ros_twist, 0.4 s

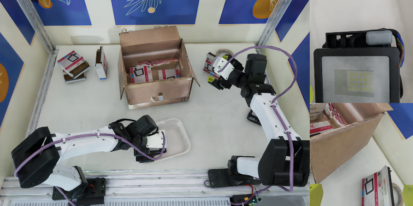R 379 -264 234, 78 43 -45, 62 -56 54, 73. L 145 18 63, 18 -40 -90, -98 0 -20, 92. Camera -175 18 942, 51 -3 -86, -7 -100 -1

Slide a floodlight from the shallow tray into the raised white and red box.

right_twist: {linear: {x: 0.059, y: -0.112, z: -0.064}, angular: {x: 0.36, y: 0.15, z: -0.13}}
right_gripper: {position: 0.072}
left_twist: {linear: {x: 0.021, y: 0.002, z: -0.003}, angular: {x: 0.01, y: 0.09, z: 0.00}}
left_gripper: {position: 0.093}
